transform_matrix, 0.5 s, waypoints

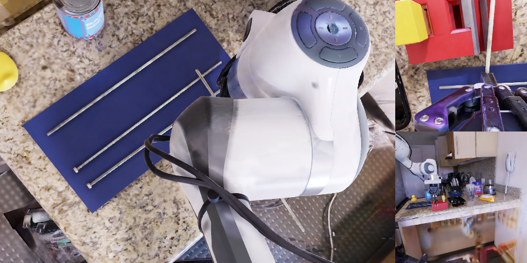R 554 27 78, -5 -2 -100, -54 84 1, 3. Camera 455 200 708, 10 -19 -98, -2 -98 19
matrix: -0.842 -0.537 -0.047 0.554 -0.536 0.844 -0.019 0.027 0.050 0.009 -0.999 0.078; gripper: 0.003

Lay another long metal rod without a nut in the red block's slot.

matrix: -0.745 -0.667 -0.005 0.546 -0.667 0.745 0.001 0.022 0.003 0.004 -1.000 0.088; gripper: 0.000
